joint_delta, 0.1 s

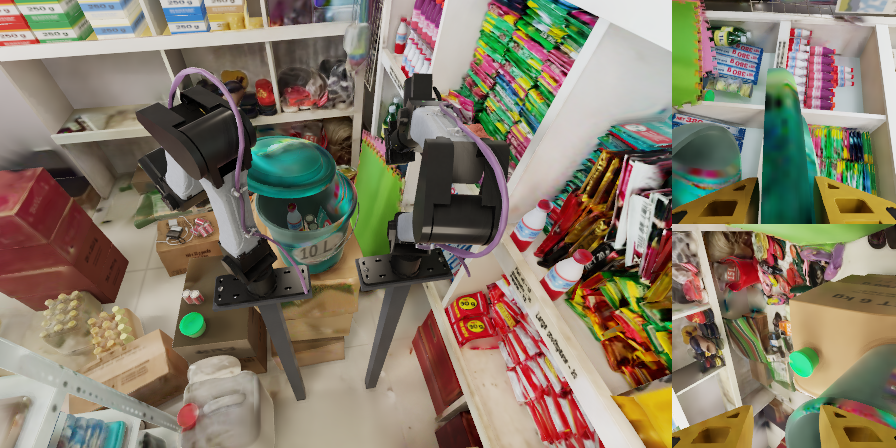R joints -12 53 36 -34 -10 84, 265 -184 150, 65 4 -75, -76 5 -65, 29. L joints 42 85 23 24 80 -55, 291 203 143, 76 -64 -11, 11 -3 99, 23. Camera -373 54 638, 64 -10 -76, -15 -99 0

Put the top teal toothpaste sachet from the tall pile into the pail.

R497503493504499499501 L493537480470539560477
